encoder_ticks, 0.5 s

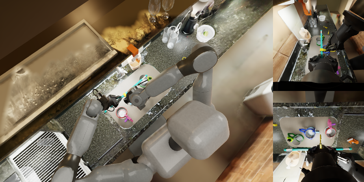R joints 78 75 -95 119 15 3 -56, 387 16 210, 34 3 -94, -9 100 0, 12. L joints -62 -37 97 -111 -73 27 38, 411 49 217, 6 -64 -77, -100 -9 0, 12. Camera 132 133 1272, 23 -18 -96, -62 -79 0
2937,2898,971,3400,2220,2080,1414,12,1337,1623,3153,782,1222,2353,2478,12

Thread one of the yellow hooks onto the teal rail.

2933,2896,975,3400,2218,2077,1413,22,1337,1623,3153,782,1222,2353,2478,0
